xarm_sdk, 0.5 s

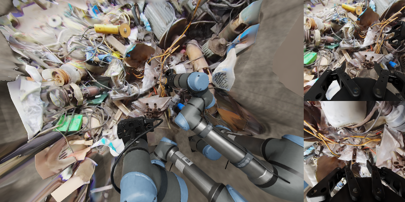R 567 40 265, 33 21 -92, -94 17 -30, 50. L 369 263 426, 46 -1 -89, -2 -100 0, 88. Camera 401 223 923, 7 -11 -99, -21 -97 9
right.set_servo_cartesian([566.6, 39.9, 264.6, -162.0, 14.5, -95.6])
right.set_gripper_position(481)
left.set_servo_cartesian([368.8, 263.0, 426.5, 179.8, -27.6, -1.1])
left.set_gripper_position(850)

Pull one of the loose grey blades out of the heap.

right.set_servo_cartesian([593.2, 59.7, 242.5, -164.4, 18.3, -103.3])
right.set_gripper_position(488)
